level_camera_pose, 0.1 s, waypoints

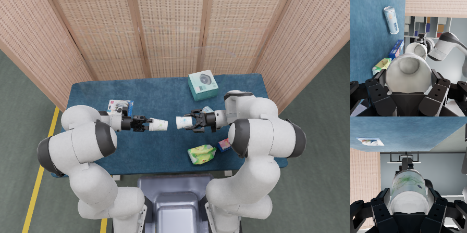R 47 1013 501, -99 14 -4, 4 -1 -100, 64. L -148 1013 486, 98 19 3, 19 -98 7, 71. Camera 1218, -1 88 47, 100 2 0
R512753375401514496504499400064 L463753372598519503519402507071

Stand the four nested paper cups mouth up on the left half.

R523750379421561496504500400064 L457751372580560503560420509071
